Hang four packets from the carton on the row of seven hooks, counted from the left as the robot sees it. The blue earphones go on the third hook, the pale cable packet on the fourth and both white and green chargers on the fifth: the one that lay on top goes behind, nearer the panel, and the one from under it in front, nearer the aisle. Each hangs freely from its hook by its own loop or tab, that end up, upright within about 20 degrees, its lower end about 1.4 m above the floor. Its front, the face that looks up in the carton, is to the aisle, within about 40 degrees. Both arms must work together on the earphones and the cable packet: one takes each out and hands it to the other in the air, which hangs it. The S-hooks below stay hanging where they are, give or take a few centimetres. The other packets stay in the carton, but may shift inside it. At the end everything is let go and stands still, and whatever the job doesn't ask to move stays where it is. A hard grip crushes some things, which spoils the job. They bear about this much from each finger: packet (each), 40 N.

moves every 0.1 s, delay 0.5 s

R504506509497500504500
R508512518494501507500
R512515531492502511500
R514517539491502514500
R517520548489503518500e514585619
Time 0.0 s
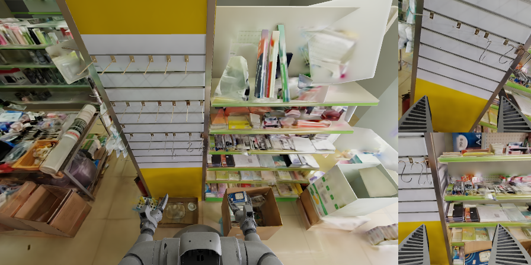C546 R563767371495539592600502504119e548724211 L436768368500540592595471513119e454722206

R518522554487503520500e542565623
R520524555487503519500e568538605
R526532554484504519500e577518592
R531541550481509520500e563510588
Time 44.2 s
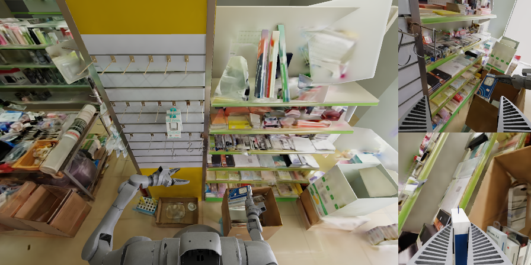C546 R605833408518547586543575450025e578759256 L477765406575549543555488418119e382724289

R434468501510481494500
R431472502511479494500
R433472503511479494500e503500502
R433473503511480494500e502503507
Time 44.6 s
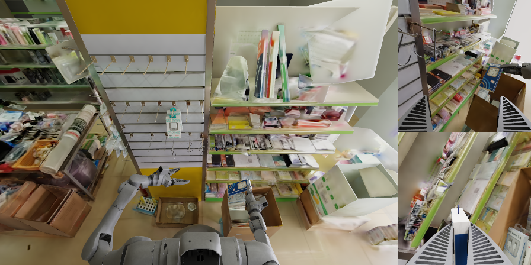C546 R595808407509541591550576460025e583754247 L477765406575549543555488418119e382724289

R431471504511480495500
R432469505512480494500
R433469505512480493500
R433469505512479494500
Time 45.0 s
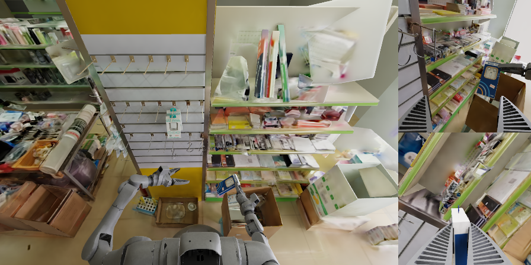C546 R569795408487528595565575487025e587751244 L477765406575549543555488418119e382724289

R433468506512479494500
R436470506512480494500e499512536
R438469506512481494500e496513538
R446473506510484495500
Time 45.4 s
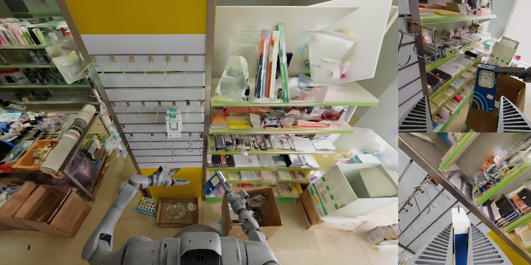C546 R542785409462516591570569517025e589752249 L477765406575549543555488418119e382724289

R454475506509487496500
R466480505507490497500
R474484504505492498500
R486490503503495498500
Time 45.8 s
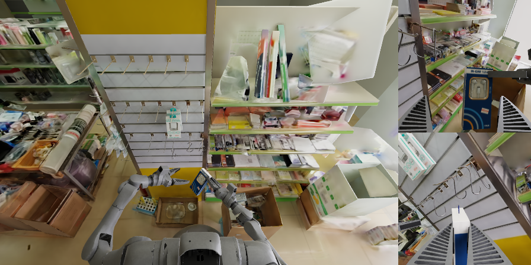C546 R515775409438508578566559546025e592755261 L477765406575549543555488418119e382724289

R495494502
R499497501
R499497501
R499497501
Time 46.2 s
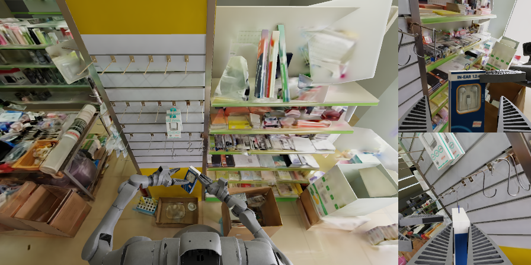C546 R498767410426504567560551562025e591758272 L477765406575549543555488418119e382724289

hold
hold
hold
L511508507500499500500
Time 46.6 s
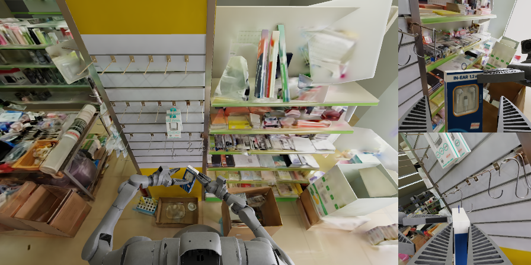C546 R496766411424504565558549565025e591758275 L477765406575549543555488418119e382724289

L521515513500498500500
L515508512
L513506512501498499500
L514510513
L515508511500498500500
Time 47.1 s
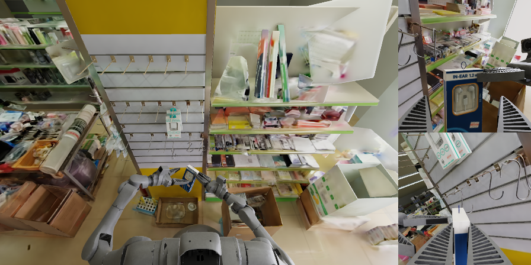C546 R496766411424504565558549565025e591758275 L478766406575550543555488418119e382724290

L511504511
L510505508
L508505507
R500500500500500501504 L505502506
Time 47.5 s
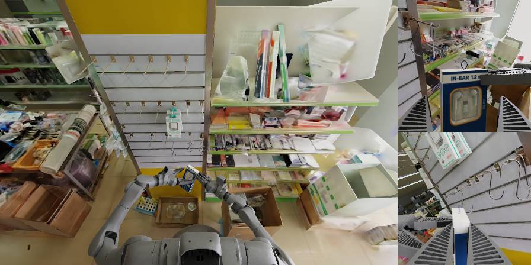C546 R496766411424504565558549565025e591758276 L484772410575549545557488419119e385729294

L504502505
L503503504
L504503504
L504502504
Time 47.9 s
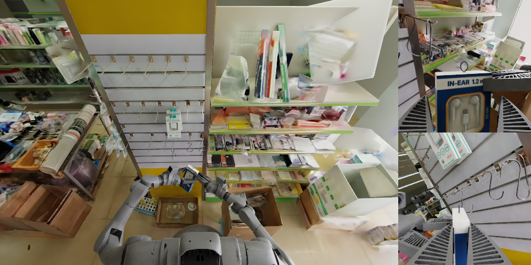C546 R496766411424504565558549565025e591758276 L490774413574549546558488419119e388732298

L503502504
L503503504
L502502503
L501500502
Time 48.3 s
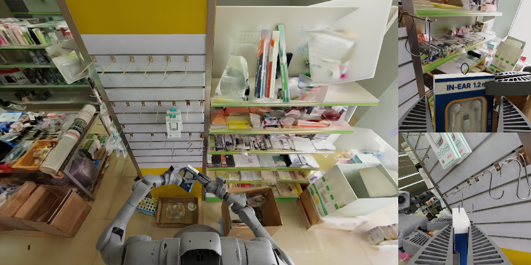C546 R496766411424504565558549565025e591758275 L491775414574549546558488419119e389733300

hold
L500500502501500500493
L500500501501500500493
L500500500500500500491
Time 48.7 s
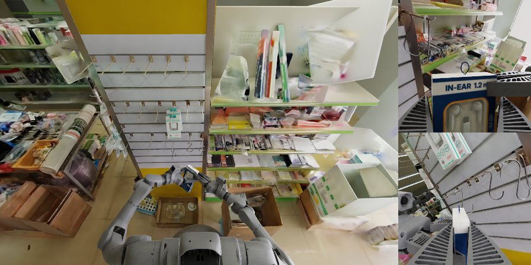C546 R496766411424503565558549565025e591758275 L493776415574550546558488419119e390733301

L500501499500500500494
hold
hold
hold
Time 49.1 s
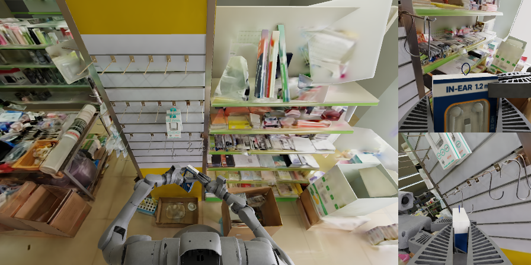C546 R496765411424503565558549565025e591758275 L493776416574549546558489419112e390734301

hold
L500500500500500500493
L500500500500500500493
L500500500500500500494
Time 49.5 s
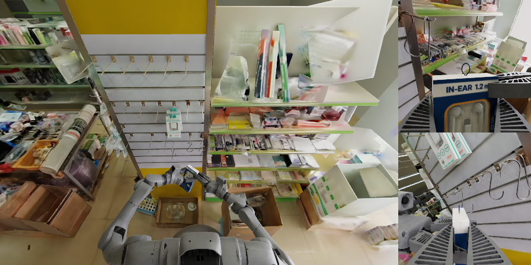C546 R496766411424503565558549565024e591758275 L493776416574549546558489419108e390734301

L500500500500500500495
L500500500500500500495
L500500500500500500495
L500500500500500500505
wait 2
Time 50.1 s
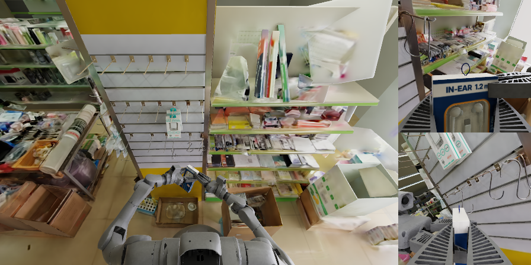C546 R496766411424503565558549565024e591758275 L493776416574549546558489419105e390734301

hold
hold
hold
R500500500500500500530
R500500500500500500530
R500500499500500500518 L500500500500500500504
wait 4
R509500493
